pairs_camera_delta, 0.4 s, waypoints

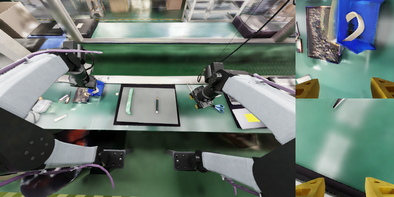R 269 18 517, 4 33 94, 38 87 -32, 35. L -339 -71 501, -38 23 90, 92 11 37, 50. Camera 561, -2 -46 -89

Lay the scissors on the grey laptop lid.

R: position x=+125 y=+5 z=+42 rotation rx=-1.6 ry=+15.5 rz=+37.4 grip=+1 | L: position x=+0 y=+0 z=+0 rotation rx=+0.2 ry=+0.2 rz=+0.0 grip=+1
